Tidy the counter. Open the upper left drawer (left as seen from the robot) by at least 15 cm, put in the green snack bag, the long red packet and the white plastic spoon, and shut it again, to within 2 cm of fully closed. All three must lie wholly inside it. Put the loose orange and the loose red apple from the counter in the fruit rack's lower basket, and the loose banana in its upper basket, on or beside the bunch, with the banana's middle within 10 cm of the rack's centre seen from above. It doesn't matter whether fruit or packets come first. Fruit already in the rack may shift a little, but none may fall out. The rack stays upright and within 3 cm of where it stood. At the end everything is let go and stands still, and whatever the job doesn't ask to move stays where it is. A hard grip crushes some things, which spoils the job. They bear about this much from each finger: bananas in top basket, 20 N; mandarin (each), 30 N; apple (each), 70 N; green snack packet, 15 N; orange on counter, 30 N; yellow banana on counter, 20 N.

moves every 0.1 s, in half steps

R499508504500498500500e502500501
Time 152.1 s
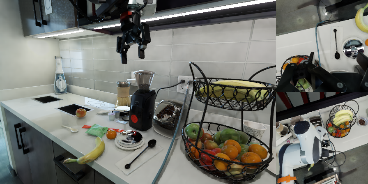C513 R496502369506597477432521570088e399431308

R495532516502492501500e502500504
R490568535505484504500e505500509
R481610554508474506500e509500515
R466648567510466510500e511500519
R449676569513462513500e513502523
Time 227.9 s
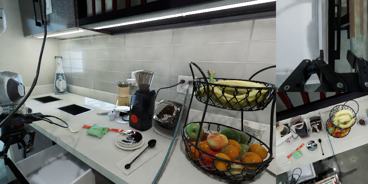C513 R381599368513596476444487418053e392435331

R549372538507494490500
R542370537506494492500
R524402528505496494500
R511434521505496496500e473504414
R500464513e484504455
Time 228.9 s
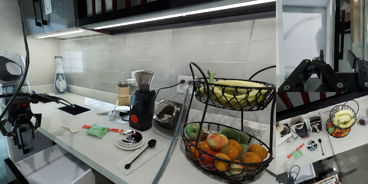C513 R388582372518596479445492417053e382433304

R491490508
R492496507
R496500502
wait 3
R495500509499500504500e506498515
R489496537500494510500e517496533
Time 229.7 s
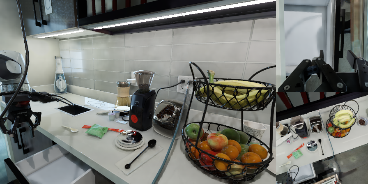C513 R387580374518596480446492416053e382432304

R482492579503488520500e532494563
R484488629507480530500e552494600
R501494672509476537500e569498636
R537506705512474537500e583508670
R583526720514472531500e592524692
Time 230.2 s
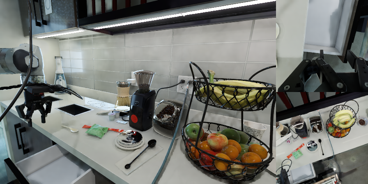C513 R386574398502599489460491409053e389432315

R633548721516472522500e593540700
R612556657509480512500e569538659
R635568642509480505500e565550651
R656572632511478496500e561558638
R678570627512478491500e558562628
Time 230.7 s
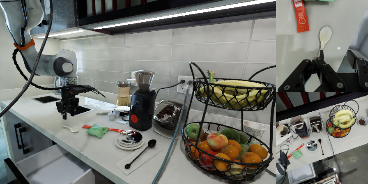C513 R409579427495600497473496404053e401437339

R675568604510480487500e552562613
R635562574507484488500e537552589
R583550546503488490500e522538563
R542538527502492491500
R522526517500494493500
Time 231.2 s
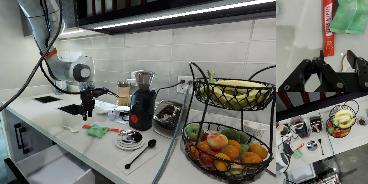C513 R427584437498600500479499402053e407443350

R519522512500496493500
R522520507500498493500
R525522504500498493500
R522522504
R513518503
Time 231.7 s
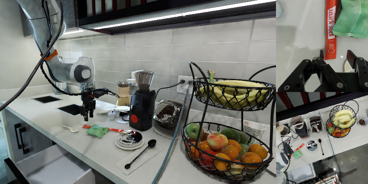C513 R429586438500600500482500402053e407444351

R505510504
R500502503
R498496503
R497494500
R498496499
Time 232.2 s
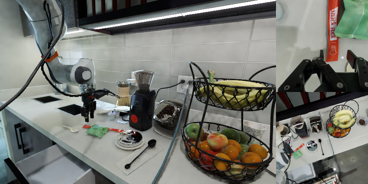C513 R430587439501600500481500402053e407445353

R500496497
R501496496
R501496496
R501496496
R500496497
R498496496
R501494496
R504492495
R504492495
R504492495
R502494494
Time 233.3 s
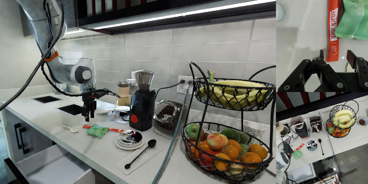C513 R430587439501600501481501402053e407445352

R502496494
R500496493
R500496493
R500496493
R500498493
R500498493
R499500492
R498500493
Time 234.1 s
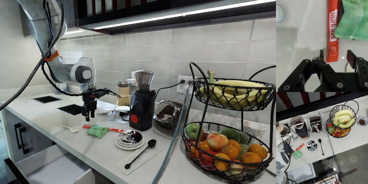C513 R431586439501600500480501402053e407445352

R496500495
hold
hold
hold
hold
